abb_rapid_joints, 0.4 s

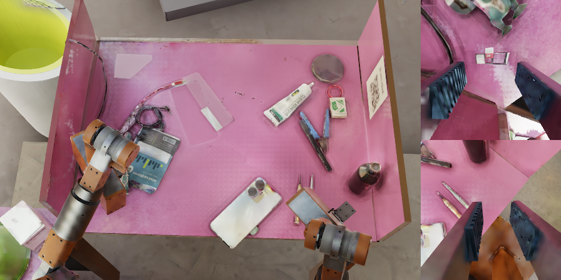R joints 118 -103 -106 -125 -43 138 33, 329 -267 112, 28 -33 -90, -76 -64 -1, 27. L joints -111 -104 122 -102 5 136 25, 409 235 33, -9 14 -99, -84 -54 0, 51. Camera 73 -18 1166, 38 1 -92, 2 -100 0
T_ROB_R: MoveAbsJ [118.3,-103.1,-105.8,-125.4,-43.2,137.6,32.6], vmax, fine, tool0;
T_ROB_R: g_MoveTo 27.2;
T_ROB_L: MoveAbsJ [-111.3,-104.2,122.4,-101.7,5.0,136.3,25.4], vmax, fine, tool0;
T_ROB_L: g_MoveTo 51.2;

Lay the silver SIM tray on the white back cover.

T_ROB_R: g_MoveTo 26.3;
T_ROB_L: MoveAbsJ [-111.0,-104.1,122.5,-101.2,5.2,135.6,25.3], vmax, fine, tool0;
T_ROB_L: g_MoveTo 52.2;
